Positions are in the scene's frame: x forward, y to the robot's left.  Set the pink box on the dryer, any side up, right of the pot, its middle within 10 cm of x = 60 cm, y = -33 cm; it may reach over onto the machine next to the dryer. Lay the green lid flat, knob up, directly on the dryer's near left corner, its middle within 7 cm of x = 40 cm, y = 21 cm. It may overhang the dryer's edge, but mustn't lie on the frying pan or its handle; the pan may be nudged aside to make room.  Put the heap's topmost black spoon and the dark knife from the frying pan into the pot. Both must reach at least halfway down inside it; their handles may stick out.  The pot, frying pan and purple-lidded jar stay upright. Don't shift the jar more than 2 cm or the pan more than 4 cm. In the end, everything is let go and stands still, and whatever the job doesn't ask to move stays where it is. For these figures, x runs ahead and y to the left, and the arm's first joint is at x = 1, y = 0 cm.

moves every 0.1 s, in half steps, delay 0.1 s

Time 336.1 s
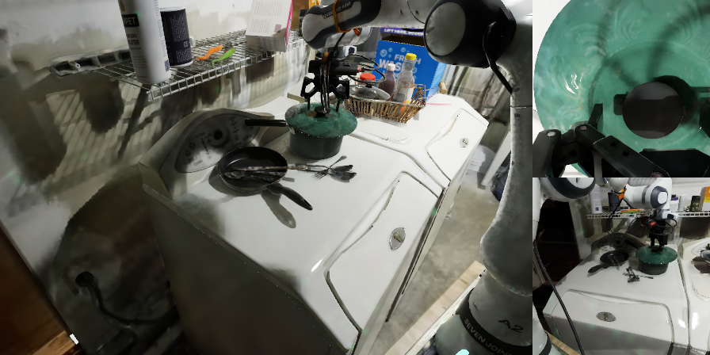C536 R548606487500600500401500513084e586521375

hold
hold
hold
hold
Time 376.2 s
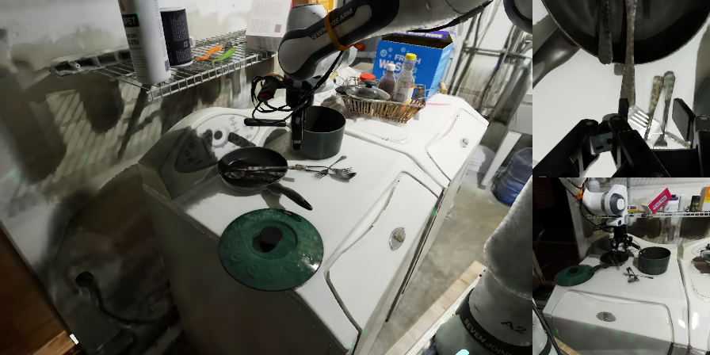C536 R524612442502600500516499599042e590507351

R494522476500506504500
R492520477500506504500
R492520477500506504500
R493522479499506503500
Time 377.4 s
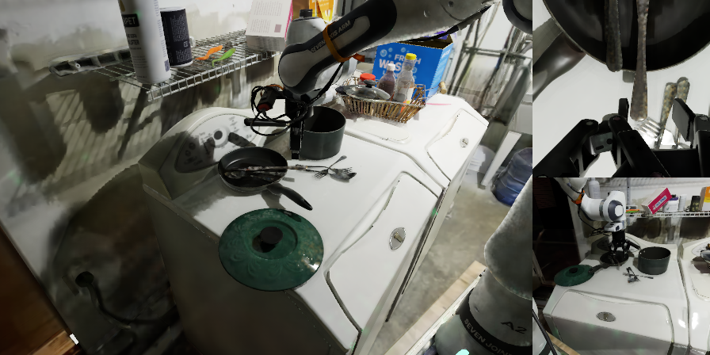C536 R523618440501600500517500598042e589507351

R501498493
R505496496
R504494498
R504494500
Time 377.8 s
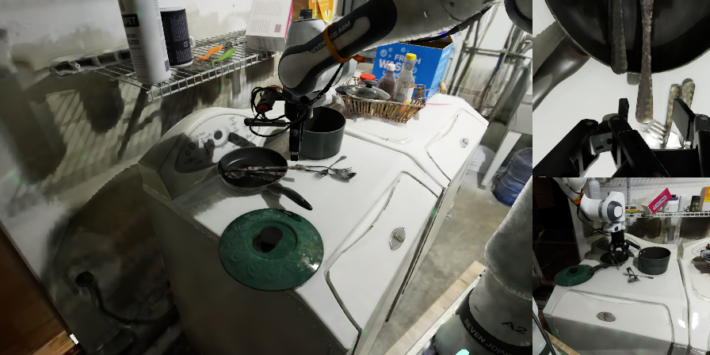C536 R522618439500600500519500598042e589507351

hold
hold
hold
hold
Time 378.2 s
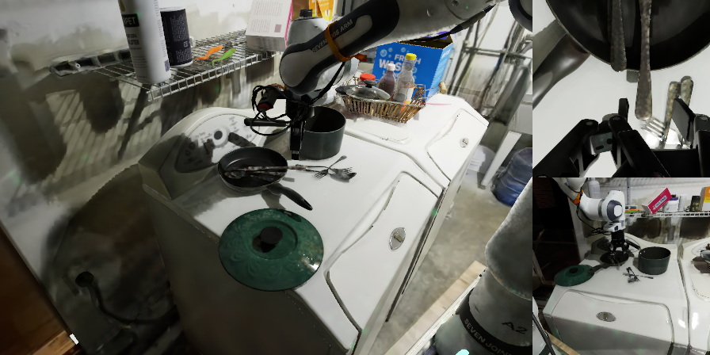C536 R523618438500600500519500598042e590506350

hold
R501514502
R502526504
R502540504
R500548504
R498548505
R496544506
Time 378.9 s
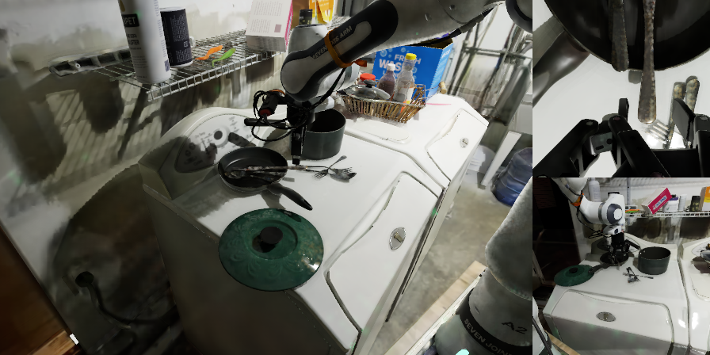C536 R524622438500600500519500598042e589507351

R495536509
R495530509
R495528509
R495522509
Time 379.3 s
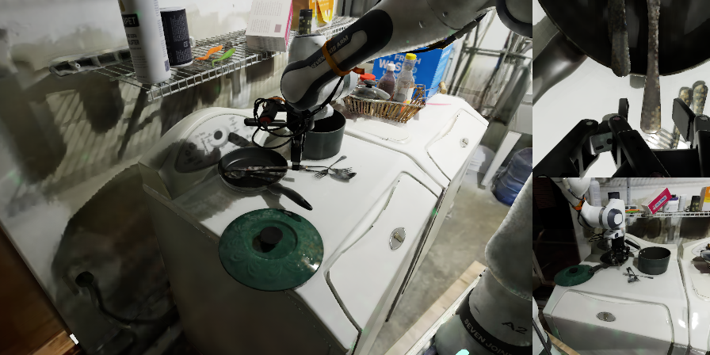C536 R524626438500600500519500598042e588507353

R497524508
R497524508
R497520508
R497516508
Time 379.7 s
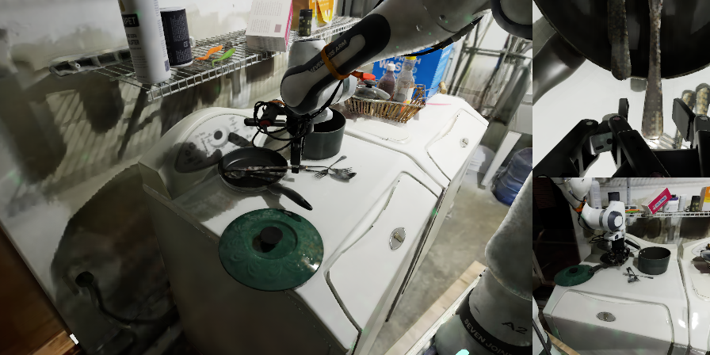C536 R523629438500600500519500598042e588508354

R497512508
R497510508
R497508508
R499504507
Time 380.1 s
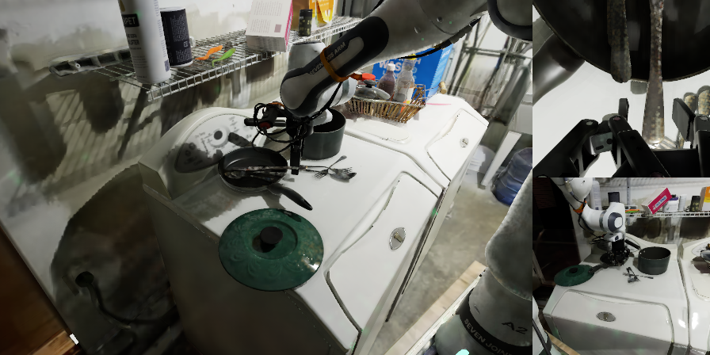C536 R523630438499600500519501598042e587508354

R499502507
R499498507
R498498505
R498498505
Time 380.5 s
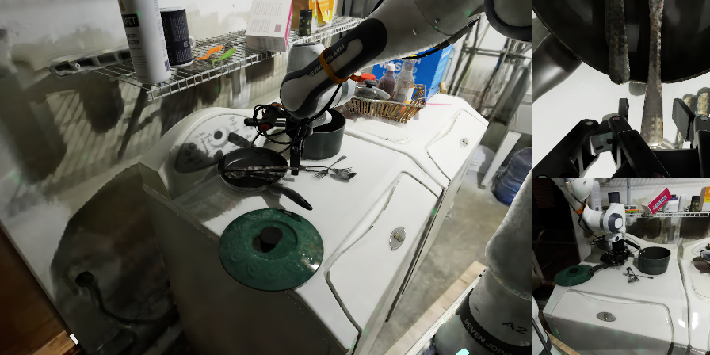C536 R523631438500600500519500598042e587509355

hold
hold
hold
hold
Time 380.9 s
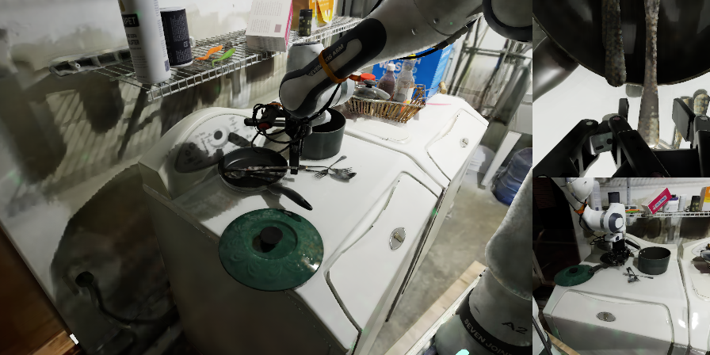C536 R523631439500600500519500598042e587509355

R503500497
R503498497
R503498497
R503498497
R503498497
R503498497
hold
R501498497500498500460
R501498497500498500460
R502498499500498500461
R500498500500498500471
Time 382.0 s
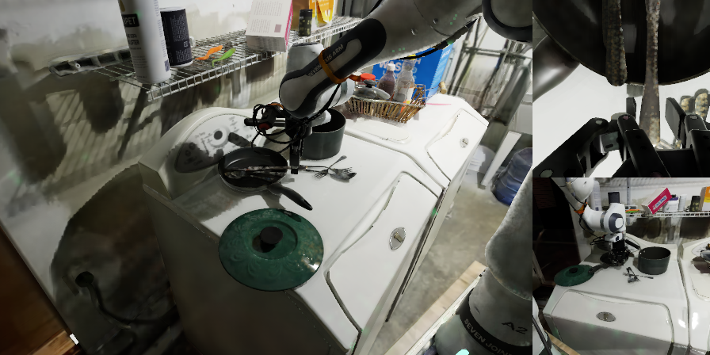C536 R523631439500600500519500598025e587509355

R500498500500498500480
R500498500500498500481
R500498500500498500481
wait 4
R499476498
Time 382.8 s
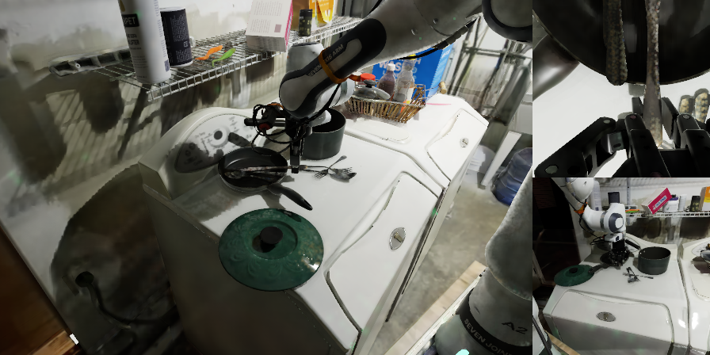C536 R523631439500600500518500598019e587509355

R499454498
R500416500
R499386498
R499366498
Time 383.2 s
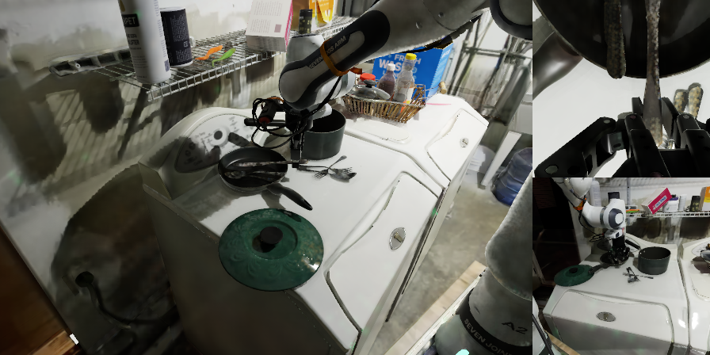C536 R523624439501600500518500598019e588508353

R498360496
R496360495
R493364494
R491408495496502506490
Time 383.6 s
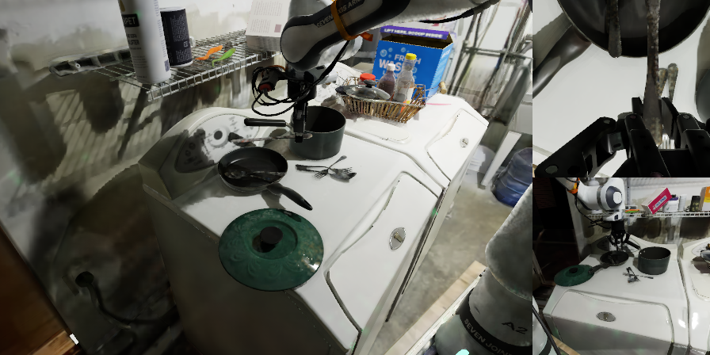C536 R524602439502600501517498598019e592505346

R489452496496502506490
R488490499495502504490
R489510500
R489512500
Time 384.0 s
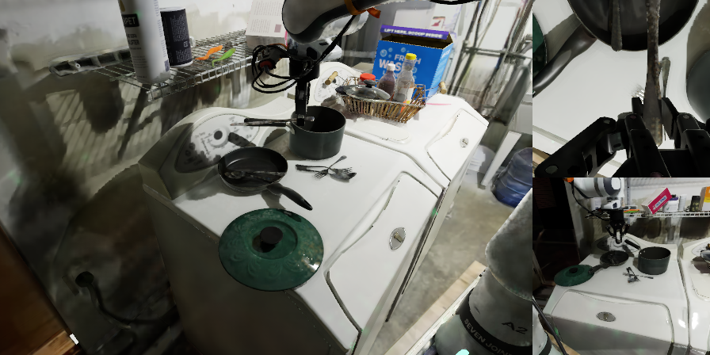C536 R524592439502600502518498598019e594503343

R488512503
R489510505
R492506506
R493502505
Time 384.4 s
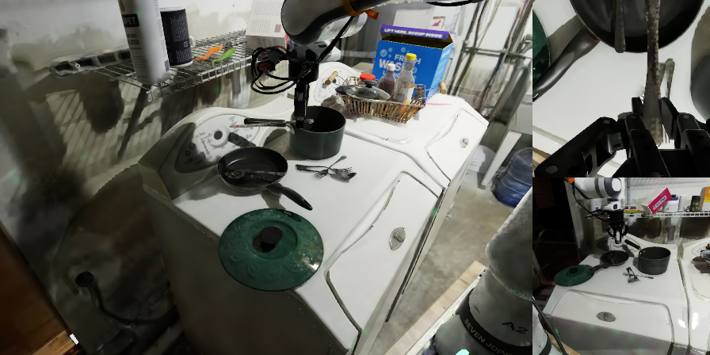C536 R524594438501600500518500598019e593504343

R495498504
R497498503
hold
hold
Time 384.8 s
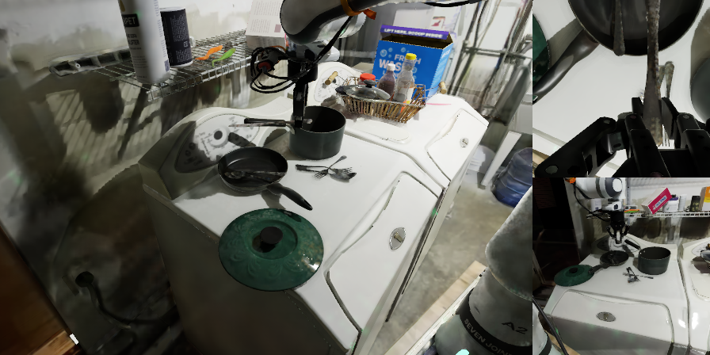C536 R523594439500600499518501598019e593504344

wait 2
R511492526505486496490
R523486553507472490490
R528484558507472490490
R533482571507468486490
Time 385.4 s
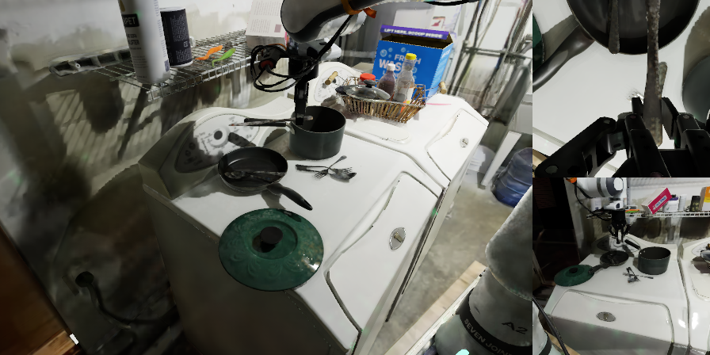C536 R524592442501600501511499599019e593504345

R538482577507462482490
R535484563505470482490
R537482569505466482490
R540478576506462480490
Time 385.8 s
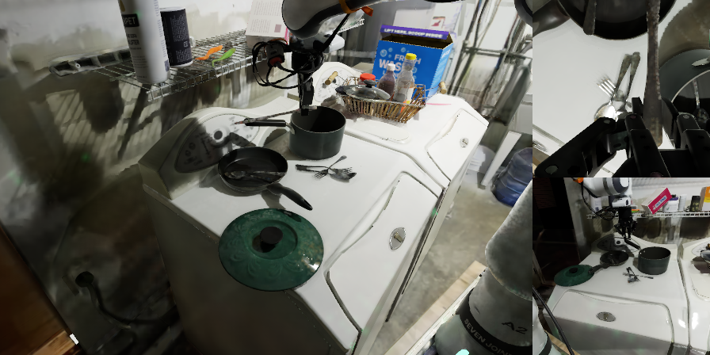C536 R528590452505600506494494600019e591506349

R536482561505470482490
R538480566505466482490
R541478574507462482490
R535482559503470483490
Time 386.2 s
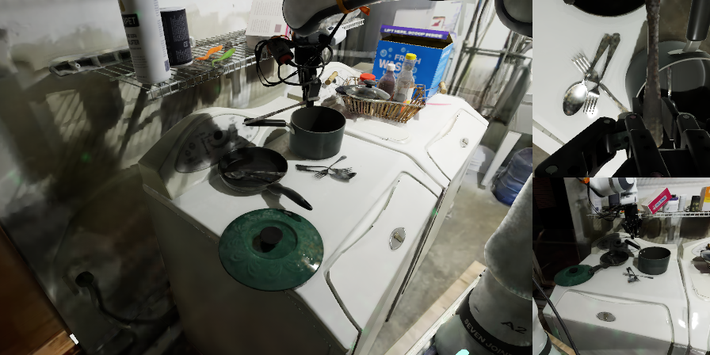C536 R532588461510599511476492597019e590507353

R538480566505466482490
R540478574506462480490
R532482558506470484490
R534480566506468484490
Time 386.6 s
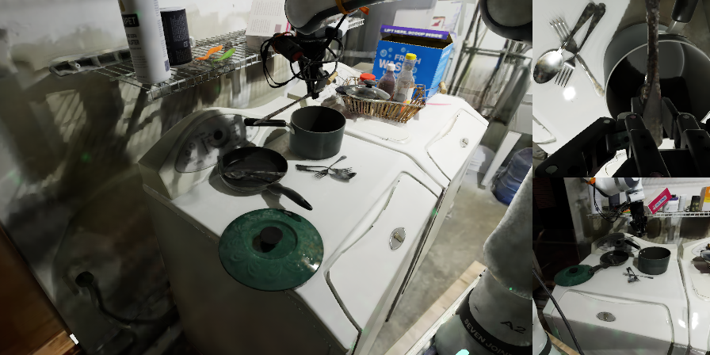C536 R536585471514598517458491590019e589509357

R538478575507462482490
R532482562506470484490
R533480571509466485490
R534480581510460483490
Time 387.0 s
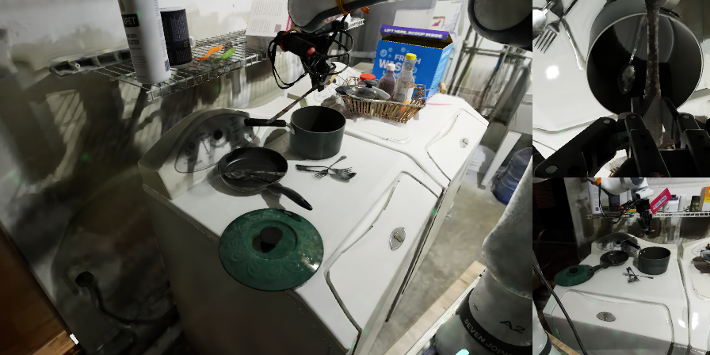C536 R541582479517596521444492582019e588511360

R527482567509468485490
R532480573509466485490
R534478581511462484490
R530482568510468487490
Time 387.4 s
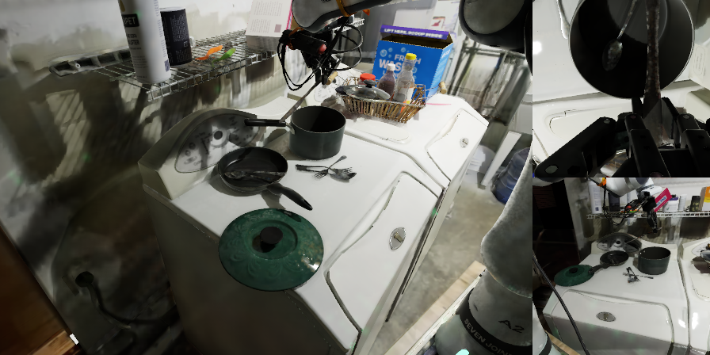C536 R544580488519594528429493571019e588512363

R532480573509466485490
R536478580510462483490
R528480568509468485490
R533496575511466484490
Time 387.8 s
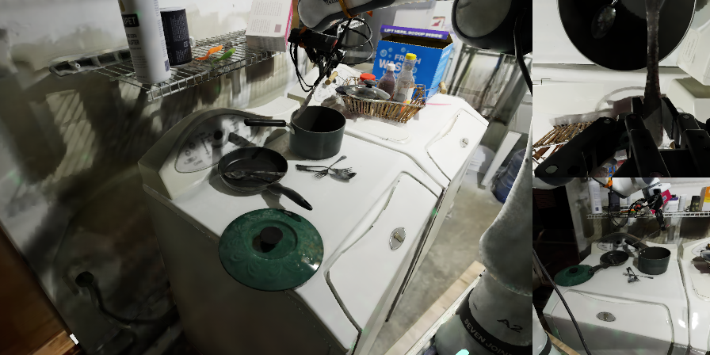C536 R549577498518592534418495557019e589514367

R534514581512462482490
R528516564511470484490
R518542540510480487490
R508562518509488490490
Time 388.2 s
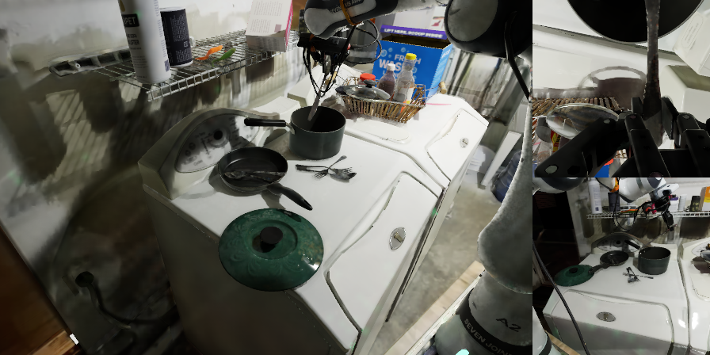C536 R553579507518589541410498543019e589516370

R502580504508492492490
R502568495507494495490
R504568489507498495490
R504560485507500497490
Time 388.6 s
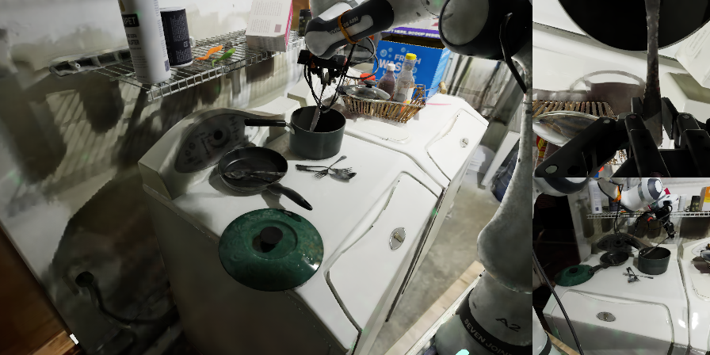C536 R552589509518588544408500538019e589518372

R503558483507502497490
R502552484507502497490
R502544486507502497490
R501534488507502497490
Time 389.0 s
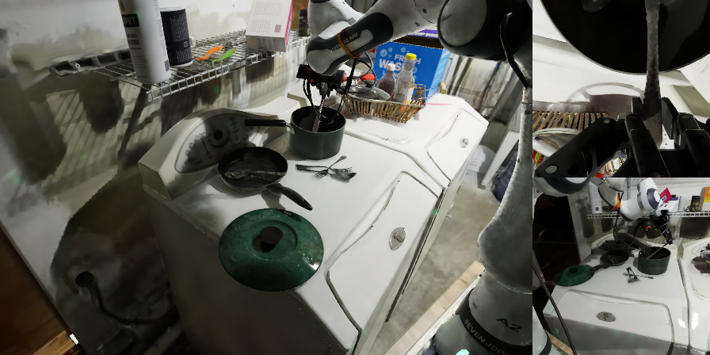C536 R552598508519587545408500538019e588518372

R502528490505502498490
R503522492
R504520494
R505518496
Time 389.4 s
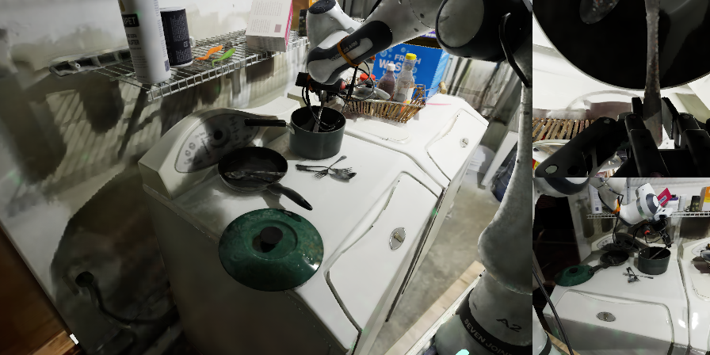C536 R552603507519587546408500538019e588518373

R503514497
R503514497
R501514497
R501510497505500498519
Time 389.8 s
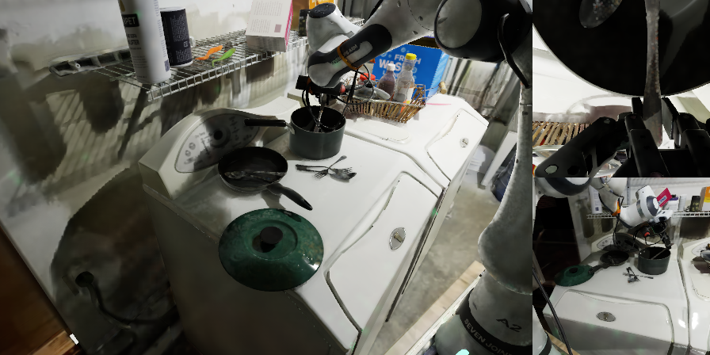C536 R552605507519587546408500539019e588519373

R503508497505500498519
R503504497504500498519
R502502495504500498511
R502502495
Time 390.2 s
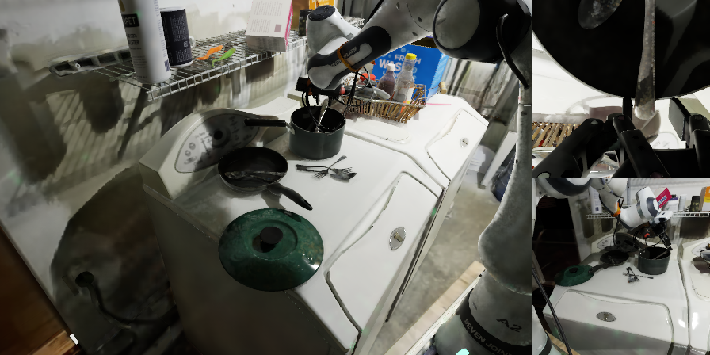C536 R552606507519587546408500538037e588519373

R502502495
R502502495
R501502493
R501498493
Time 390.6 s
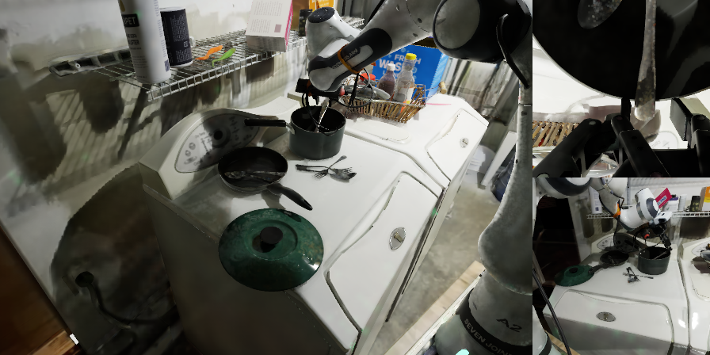C536 R552607507520586547408500538038e588519373

R502496495
R502494495
R500494496
R501496497
